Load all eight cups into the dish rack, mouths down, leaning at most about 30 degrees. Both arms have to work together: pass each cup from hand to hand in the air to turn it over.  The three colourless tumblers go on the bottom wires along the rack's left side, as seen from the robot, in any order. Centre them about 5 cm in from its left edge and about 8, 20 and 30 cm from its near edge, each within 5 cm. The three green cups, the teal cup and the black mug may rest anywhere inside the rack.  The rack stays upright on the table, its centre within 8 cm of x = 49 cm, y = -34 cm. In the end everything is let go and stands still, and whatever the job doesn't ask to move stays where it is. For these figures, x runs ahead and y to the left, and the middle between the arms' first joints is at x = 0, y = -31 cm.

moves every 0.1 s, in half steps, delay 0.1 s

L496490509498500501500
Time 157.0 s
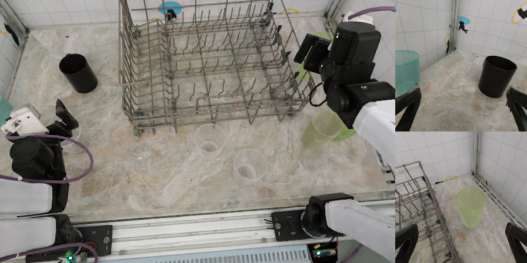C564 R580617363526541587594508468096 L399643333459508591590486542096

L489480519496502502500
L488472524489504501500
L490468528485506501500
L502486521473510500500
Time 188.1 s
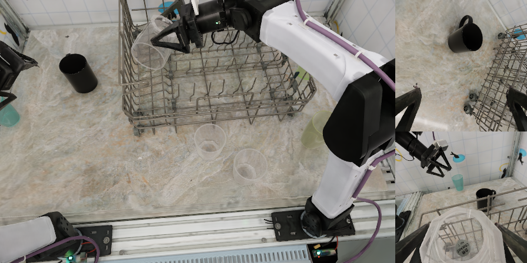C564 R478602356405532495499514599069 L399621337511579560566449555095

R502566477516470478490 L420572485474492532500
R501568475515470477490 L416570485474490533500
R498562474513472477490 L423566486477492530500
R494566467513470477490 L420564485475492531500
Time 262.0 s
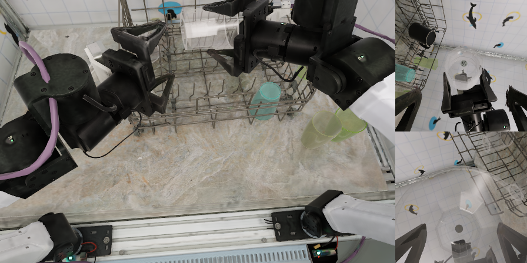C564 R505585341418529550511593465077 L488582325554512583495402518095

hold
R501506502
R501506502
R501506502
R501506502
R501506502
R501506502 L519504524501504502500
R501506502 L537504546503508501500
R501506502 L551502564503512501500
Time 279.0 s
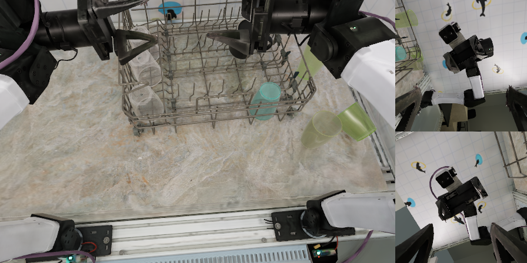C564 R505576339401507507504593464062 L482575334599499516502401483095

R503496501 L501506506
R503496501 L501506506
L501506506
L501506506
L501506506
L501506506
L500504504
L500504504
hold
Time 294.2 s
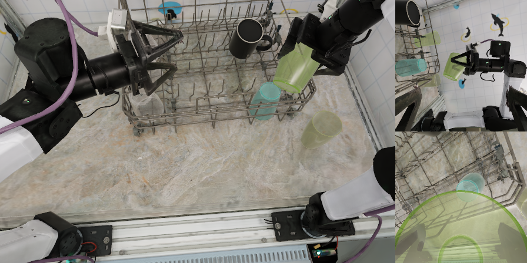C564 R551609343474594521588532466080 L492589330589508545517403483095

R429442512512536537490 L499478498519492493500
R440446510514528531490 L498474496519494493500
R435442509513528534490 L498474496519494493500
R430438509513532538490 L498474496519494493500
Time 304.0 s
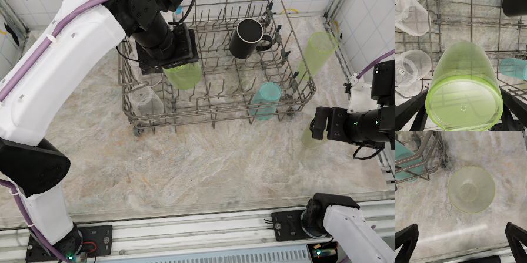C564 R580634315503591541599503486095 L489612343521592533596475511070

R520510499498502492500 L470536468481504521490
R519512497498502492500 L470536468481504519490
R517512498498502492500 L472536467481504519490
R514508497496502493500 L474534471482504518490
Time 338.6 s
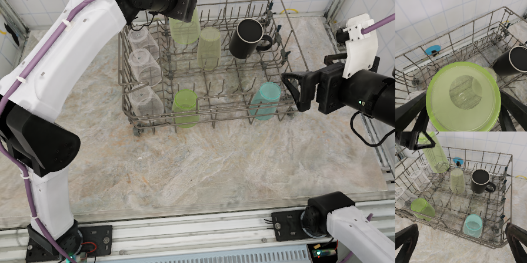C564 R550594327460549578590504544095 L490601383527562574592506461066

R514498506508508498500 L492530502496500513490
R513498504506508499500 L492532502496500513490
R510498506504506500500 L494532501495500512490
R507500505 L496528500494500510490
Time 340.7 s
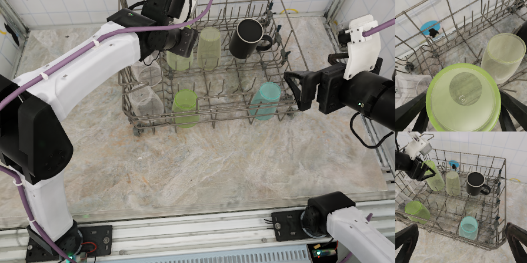C564 R552593327463546581591501541095 L486630384516570569592514464066

L494532519485500488490
L499522512490500489490
L497520511491498491517
L496516509492498493517
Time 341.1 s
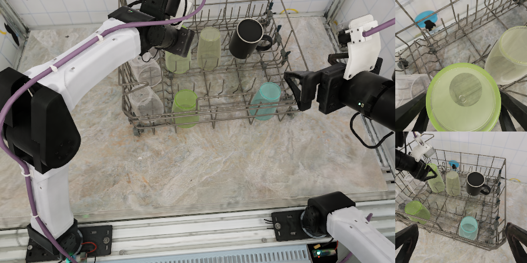C564 R552593327463546581591501541095 L486633385519572567592511463067

L496516509492496493514
L496508506494498492500
L498500505495498491500
L498500505495498491500
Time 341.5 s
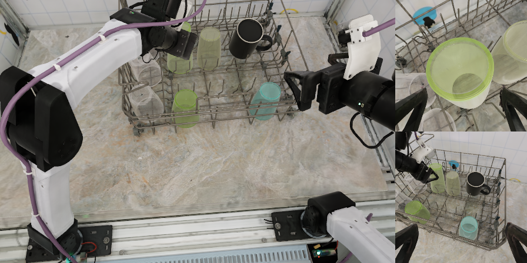C564 R552593327463546581591501541095 L486635386518573565592510463081

L495486496495498494500
L494478483494498496500
L492456471
L489436461
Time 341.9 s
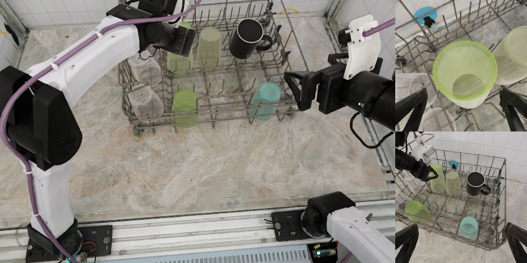C564 R552593327463546581591501541095 L485634386519574564593507464081

L484404443501504497514
L478376426505510493514
L460358408508516489508
L446360395510520488500
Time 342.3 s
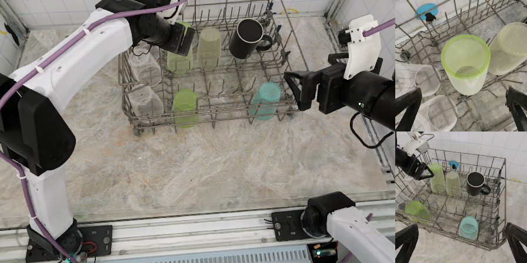C564 R552593327463546581591501541095 L482622378522575563592505462095

L436400398507522492500
L439436408504524495500
L448458416501526497500
L469474435500522500500
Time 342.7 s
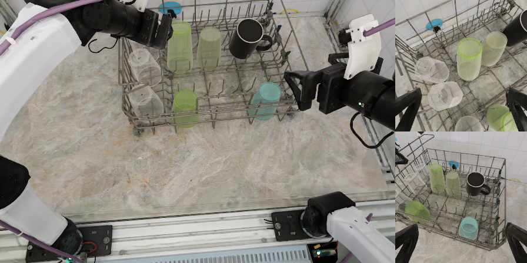C564 R552593327463546581591501541095 L473607367530570565591501458095

L468472433504524498500
L463470424507524496500
L452464415508526494500
L463462429511522495500
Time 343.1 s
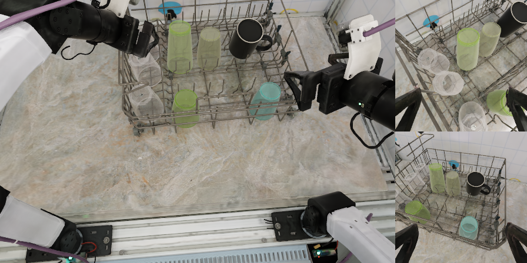C564 R552593327463546581591501541095 L466605359536570562587498451095

L470462428512524494500
L471474422512526494500
L461480415512526492500
L470478428511522495500
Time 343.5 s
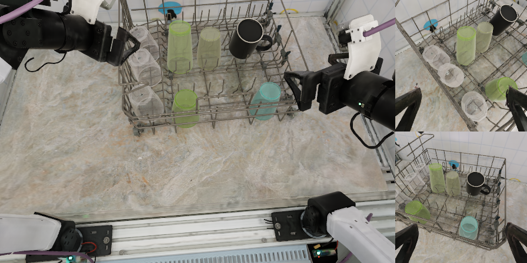C564 R552593327463546581591501541095 L456599349543565562584496446095

L474476423512524494500
L476482418514526493500
L468490406513526491500
L467486400518526491500
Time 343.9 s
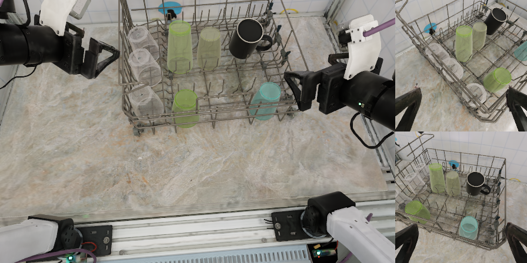C564 R552593327463546581591501541095 L449596340549560564581496442095

L478484401520528490500
L488490407518526491500
L498498418514526493500
L504502428512524492500
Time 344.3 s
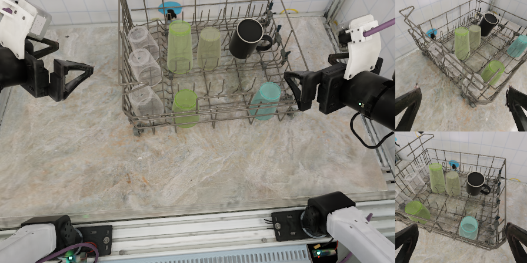C564 R552593327463546581591501541095 L442593329555551566578497437095

L506506436510522493500
L508508442510520493500
L513506451509518495500
L515506454509516495500
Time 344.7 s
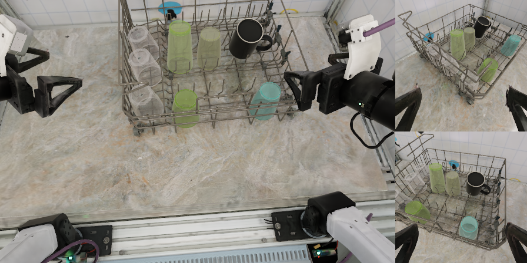C564 R552593327463546581591501541095 L440592324559547566575497434095

L515506459507514496500
L511508461507512496500
L511508461507512496500
L511508461507512496500
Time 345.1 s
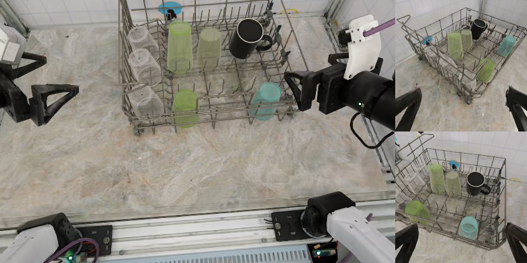C564 R552593327463546581591501541095 L439592321561544566574498433095

L513510464504512495500
L516508469503512496500
L517510476503512496500
L518510477502510499500
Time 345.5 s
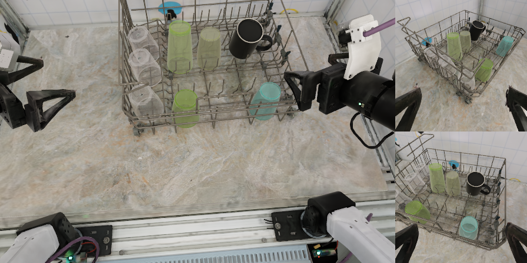C564 R552593327463546581591501541095 L439592318562543566573499432095

L514510479502508499500
L514510479502508499500
L513506482502508499500
L510502488
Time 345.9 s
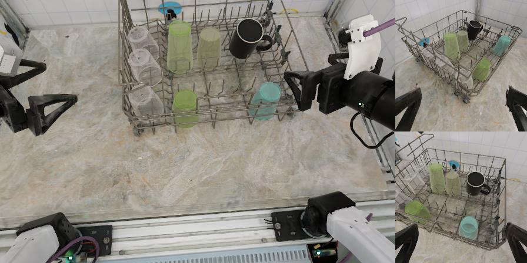C564 R552593327463546581591501541095 L440593316564542564571499430095

L504502495
L502504499
hold
hold
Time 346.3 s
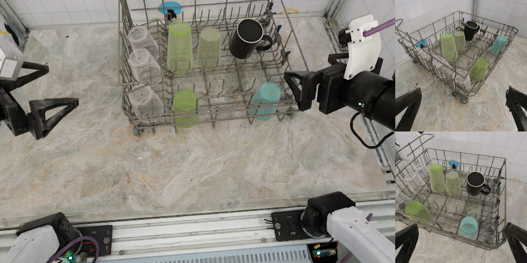C564 R552593327463546581591501541095 L441593316565542563570499428095

hold
hold
hold
hold
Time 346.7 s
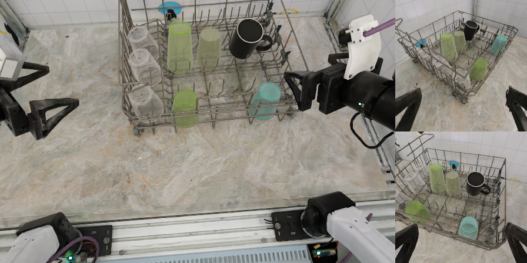C564 R552593327463546581591501541095 L441593316565542563570499428095

hold
hold
hold
hold
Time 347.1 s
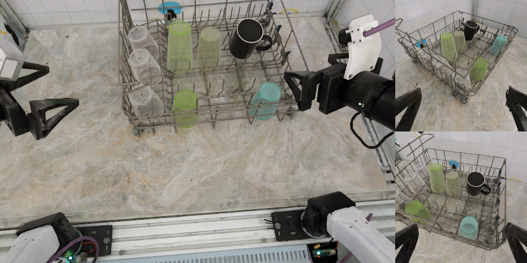C564 R552593327463546581591501541095 L441593316565542563570499428095

hold
hold
hold
hold
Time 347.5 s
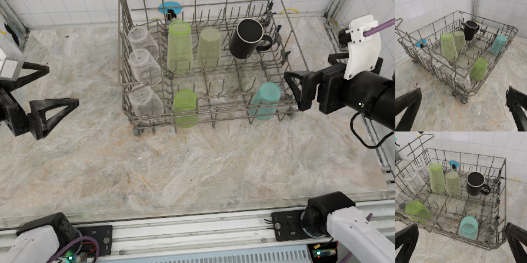C564 R552593327463546581591501541095 L441593316565542563570499428095

done
